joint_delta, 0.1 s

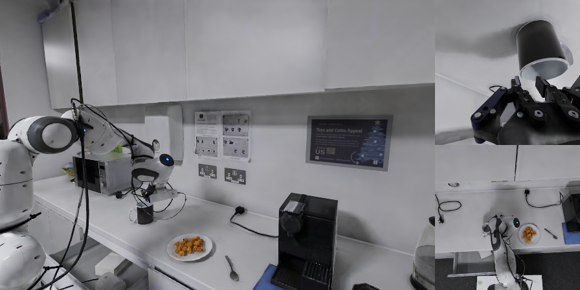R joints 4 4 1 -124 57 130 -105, 583 165 124, 20 64 -74, -95 32 2, 36. Camera -102 -773 562, 80 58 -14, 58 -81 -1

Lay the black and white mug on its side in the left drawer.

R507536509502531538462499
